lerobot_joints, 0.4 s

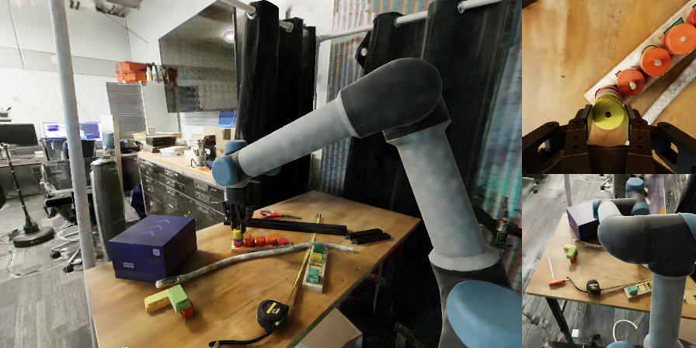R joints -345 -114 -92 -64 90 94, 641 29 83, 1 0 -100, -98 -18 -1, 33. Camera 16 471 461, 73 -64 -24, -66 -75 -1
{"j1.pos": -345.3, "j2.pos": -113.7, "j3.pos": -91.9, "j4.pos": -63.8, "j5.pos": 89.9, "j6.pos": 94.3, "grip.pos": 39}

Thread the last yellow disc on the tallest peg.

{"j1.pos": -345.3, "j2.pos": -114.0, "j3.pos": -92.2, "j4.pos": -63.3, "j5.pos": 89.9, "j6.pos": 94.3, "grip.pos": 0}
